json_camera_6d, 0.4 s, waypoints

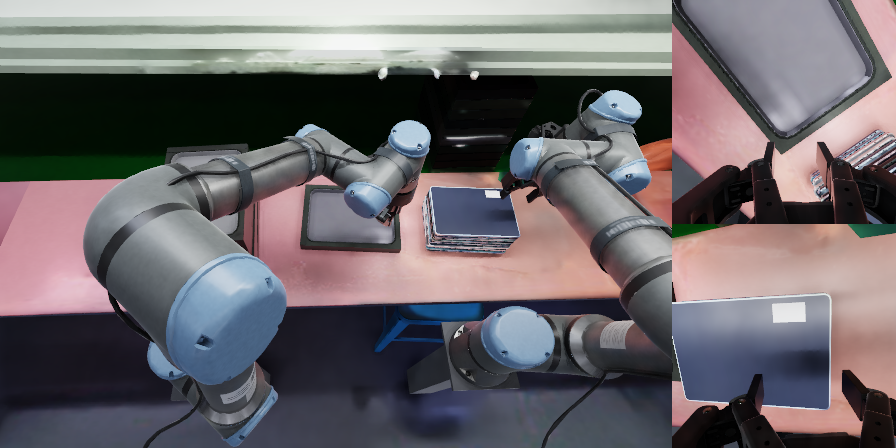R 466 -70 924, -19 47 86, 98 12 15, 71. L 146 -21 930, 3 44 90, 62 -71 33, 40. Camera 943, 2 -48 -87
{"right": {"position": [0.466, -0.070, 0.924], "rotation": [0.028, -0.874, 0.486, 0.982, 0.116, 0.152], "gripper": 0.071}, "left": {"position": [0.146, -0.021, 0.930], "rotation": [-0.787, -0.543, 0.292, 0.616, -0.714, 0.334], "gripper": 0.040}}

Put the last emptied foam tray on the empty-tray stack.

{"right": {"position": [0.466, -0.070, 0.924], "rotation": [0.022, -0.874, 0.486, 0.982, 0.111, 0.155], "gripper": 0.070}, "left": {"position": [0.066, 0.017, 0.947], "rotation": [-0.987, -0.150, 0.064, 0.162, -0.867, 0.471], "gripper": 0.039}}
